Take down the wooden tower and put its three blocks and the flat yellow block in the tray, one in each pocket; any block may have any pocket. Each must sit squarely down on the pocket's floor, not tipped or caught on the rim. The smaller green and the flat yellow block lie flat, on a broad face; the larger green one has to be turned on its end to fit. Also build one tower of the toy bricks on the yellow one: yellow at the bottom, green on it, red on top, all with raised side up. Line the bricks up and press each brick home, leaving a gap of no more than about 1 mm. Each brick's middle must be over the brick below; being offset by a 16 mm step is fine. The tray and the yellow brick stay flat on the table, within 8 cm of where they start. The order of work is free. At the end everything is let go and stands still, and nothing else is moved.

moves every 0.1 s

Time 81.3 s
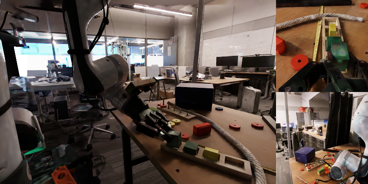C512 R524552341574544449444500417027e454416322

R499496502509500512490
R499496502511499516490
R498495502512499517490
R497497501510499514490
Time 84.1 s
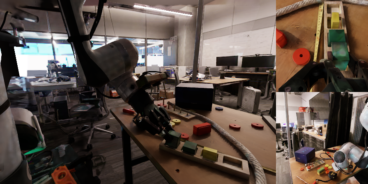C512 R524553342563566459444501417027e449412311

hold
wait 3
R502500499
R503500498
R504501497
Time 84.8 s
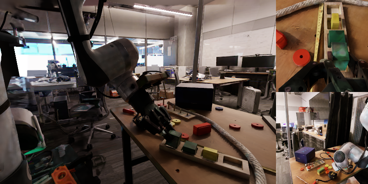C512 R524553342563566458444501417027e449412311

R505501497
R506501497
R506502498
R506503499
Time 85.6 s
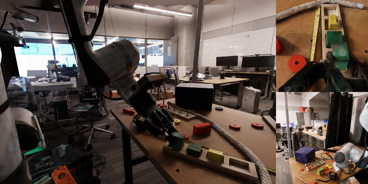C512 R526553339563563455443499418027e450412312

R499509510493499487490
R499510512494499487490
R500510513495498488490
R501510512497498491490
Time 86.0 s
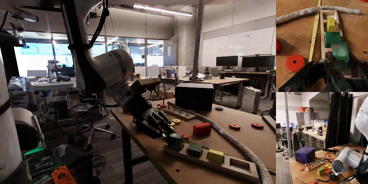C512 R525553339569552450443498418027e453415318

R502508511499498493490
R502506511501499495490
R503505510501498496490
R502504510502498496490
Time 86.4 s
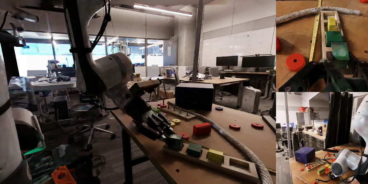C512 R525554339571550450443498418027e455416321

R501504509502498496490
R500504508501499497490
R500504505
R500503504
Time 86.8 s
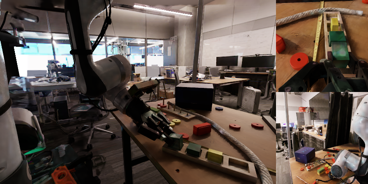C512 R525555341573547451444501417027e455417322

R500503502
R500503501
R499503501
R499503501
R499503501
R499503501
R499503501
R499503501
R499503501
R499503501
R499503501501500501516
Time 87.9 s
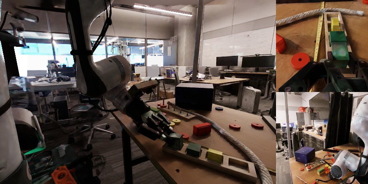C512 R525555341573547451444501417027e456417323

R499503501501500501516
R499503501501500501516
R501499498500500500510
R502496497
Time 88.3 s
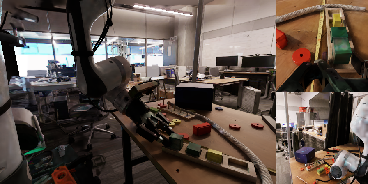C512 R525556343573549452444501417043e456417323

R502496496
R502496496
R502496496
R502496496
R501496496
R501496497
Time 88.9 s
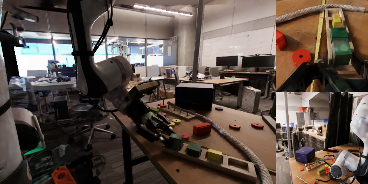C512 R525556342572549451444501417042e456417323

R500496497
R500489498
R500482498
R500468498501500501500
R499457498502501502500
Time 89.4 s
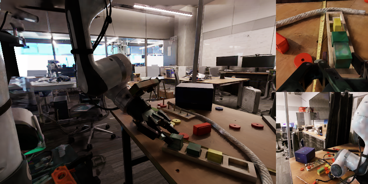C512 R526553342573548452444502417042e454416320

R497451497507503507500
R496449498513504512500
R497451500518505516500
R498451500521505518500
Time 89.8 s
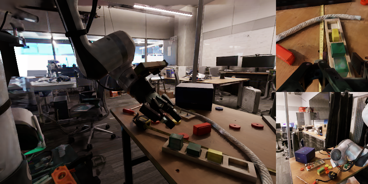C512 R527540342565560454439505421042e443410307

R500452503522505518500
R502455506523505518500
R506459510523505518510
R510463513523505517510
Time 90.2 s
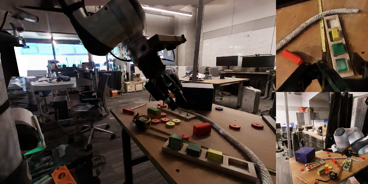C512 R529527343550579465431511428048e432409292

R517467519522504517515
R522472523522504517507
R527481528522504518513
R531489531522505518506
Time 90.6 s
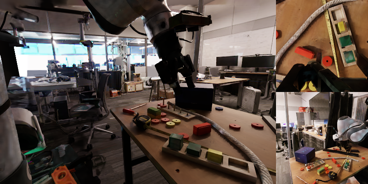C512 R534519346536591479425515435061e430409287

R534500533521505518512
R537510535521505518507
R537520534520504517512
R536526533520504517507
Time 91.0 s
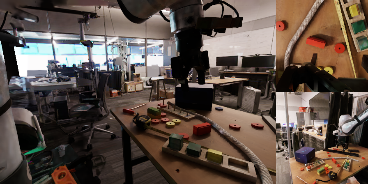C512 R542519352518598500418515445075e439409291

R533531531519504516506
R531534529519505516500
R529537527520505516500
R526539525520505516500
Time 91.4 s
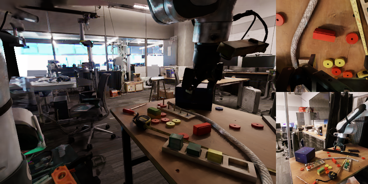C512 R549529358500597523411511455081e452411302

R522541522520504516500
R519539519519503516500
R515529516514501512500
R513525514512501509500
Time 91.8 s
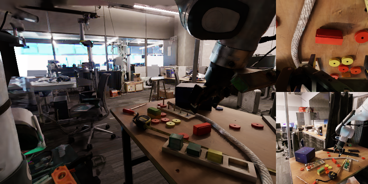C512 R553540359489591539408505462081e463416311

R510521516511500508500
R506518516511500507500
R506517515510500506500
R505514515509500505500
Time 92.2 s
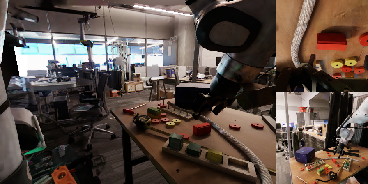C512 R554546360485587547406502465081e469419314

R505512515507499504500
R504510515506499504500
R504510514506499503500
R504510514506499503500
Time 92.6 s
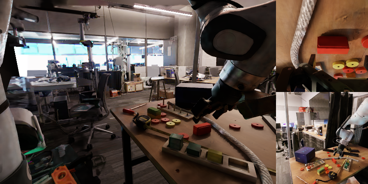C512 R555549360482585550406500466081e472421315

R503509513506499502500
R503507513505498502500
R503504513504498501500
R503502513504498501500
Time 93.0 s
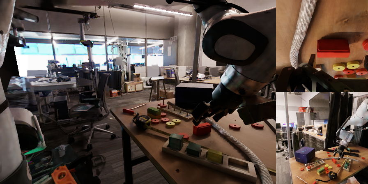C512 R555551360482584551406500466081e474422316

R503500514504498501500
R502500513504498501500
R502500513504498501500
R502501510503499500500
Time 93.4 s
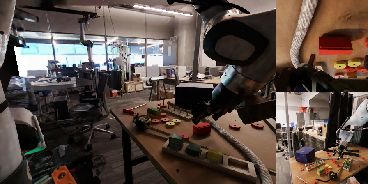C512 R555551362481583552406500465081e474423316

R502502506
R501502503
hold
hold
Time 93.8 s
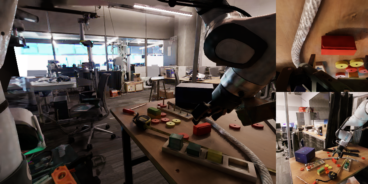C512 R556551364480582553406501465081e476424317

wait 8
R500501500
R500503500
R500509500
R500514501
R500515500
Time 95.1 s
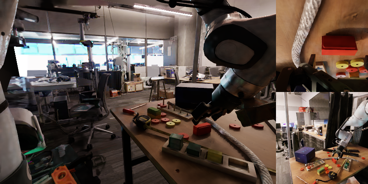C512 R556552364480582554406501465081e476424317

R500517499
R501517499
R502517499
R503517499
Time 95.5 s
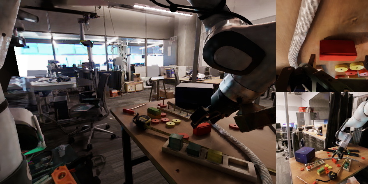C512 R555555364480581554406500465081e477425318

R504514499
R505514498
R505514498
R506512499
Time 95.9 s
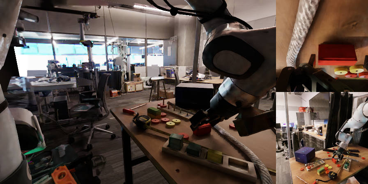C512 R554557364479581554406500465081e478426319

R506510499
R506508499
R506507499
R506507499
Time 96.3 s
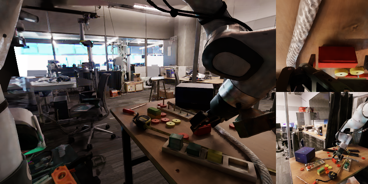C512 R555558364480582554406500465081e479427319

R505506500
R503505500
R502503500
hold
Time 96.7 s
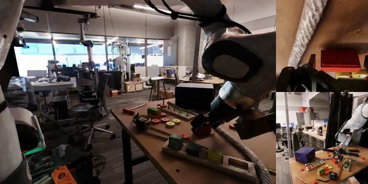C512 R555560364481582553406501465081e479427320

hold
hold
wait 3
R499498500503500501500
R499498501505500502500
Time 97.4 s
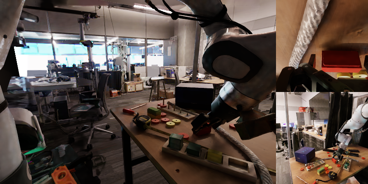C512 R556560364481582554406501465081e480428319

R498498500510499504500
R497497500513499506500
R498498500513499506494
R499499500512499506494
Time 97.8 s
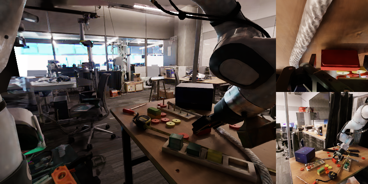C512 R556559363479575563406502466077e482429317

R499499502508499504500
R498499504505499503500
R498499504502498502500
R497498505501498502500
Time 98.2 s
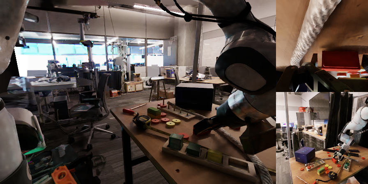C512 R556560363478572566406502466075e484430317

R497498503
R497499502
R497500500
R498500499
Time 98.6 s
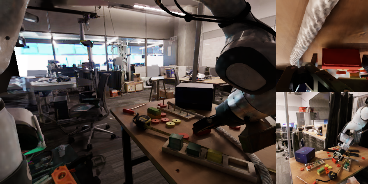C512 R556559365476571566406502465075e485430317

R499500498
R499500498
R500500497
R500500497
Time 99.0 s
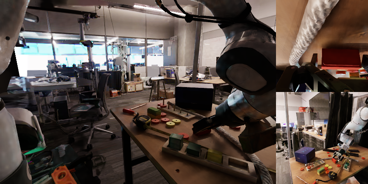C512 R556559365476571566406501465075e485431317

R500500498
hold
hold
hold
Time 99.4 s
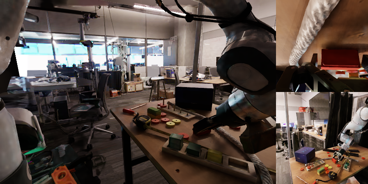C512 R556559364476571566407501464075e485431317

hold
R499500500500501500460
R499500500500500500460
R499500500500500500460
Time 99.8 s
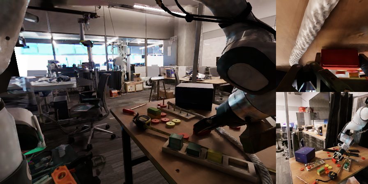C512 R556559364476571566406501465064e485431317

R499500500500500500460
R499500500500500500460
R499500500500500500460
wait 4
R499494500499501501490
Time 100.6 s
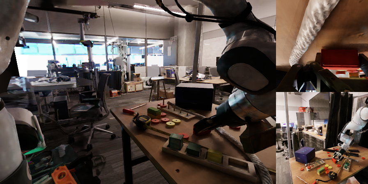C512 R556559364476571566406501465064e485430317

R499487500
R498477501493505502490
R497467502488508503490
R495460506483511504490
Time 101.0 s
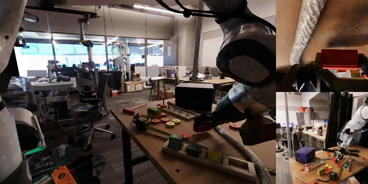C512 R556557364475573563406495468064e483429317

R492458509480513504490
R487461511478515504490
R484465512478515504490
R482470513478516504490
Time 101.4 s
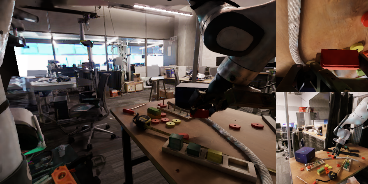C512 R553545368476585546403481483064e472422317

R481473514478516503490
R481477516478516503490
R480479518479516503490
R480481520479516503490
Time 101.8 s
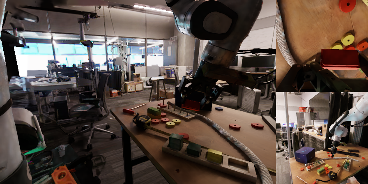C512 R547538374476593529404474503064e465419318

R481483522479516504490
R482484523479515504490
R482485524479515505490
R483487525478515505490
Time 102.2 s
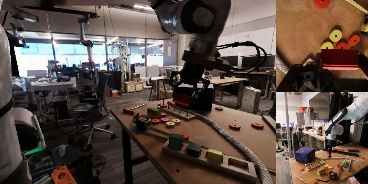C512 R539534380474596512407472523064e462418320

R484490526478515506490
R485495528478514506490
R486498529477514506490
R486502531477514506490
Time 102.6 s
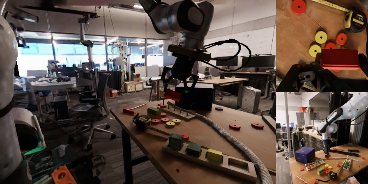C512 R532532387467594495414472543064e463421327

R486503532477514506490
R486505533477513506490
R487507533477513506490
R487509533477513506490
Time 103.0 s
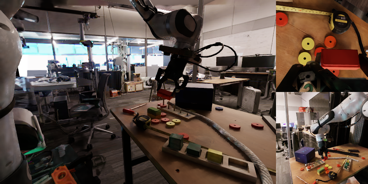C512 R526532394458588479424478561064e466429338

R487512533477513506490
R487516533477513506490
R488519533479513506490
R492517528485510505490
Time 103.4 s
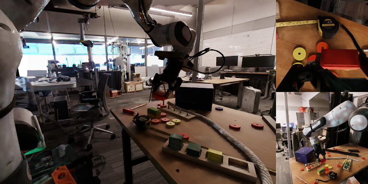C512 R520536400450579465433491574064e471441348

R496519524488508504490
R498517520491507504490
R499515518493507504490
R499514516495507504490
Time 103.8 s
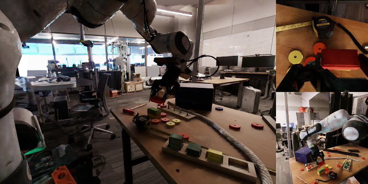C512 R519541402446573458438499578064e475452354

R500511515497506504490
R499509513499504504490
R499509513500503503490
R499509512501503503490
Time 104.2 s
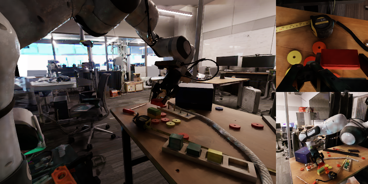C512 R519543403444571457440502580064e477457356

R498510512501503503490
R498508511502503503490
R498505511502502503490
R497502510503502503490
